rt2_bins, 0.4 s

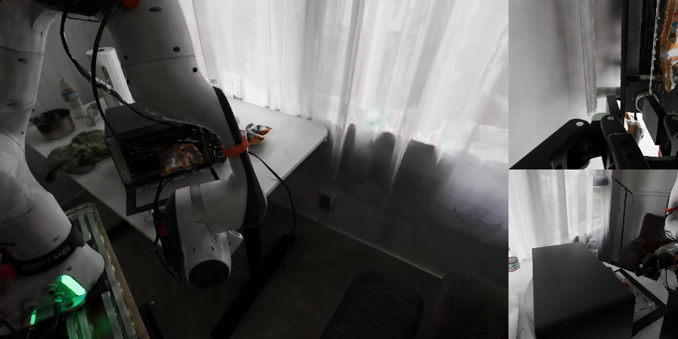R 342 10 70, 35 87 -34, 14 32 94, 26. Camera 149 -575 627, 42 66 -62, 81 -58 -7

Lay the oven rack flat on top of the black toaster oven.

0 150 126 125 128 129 106 178
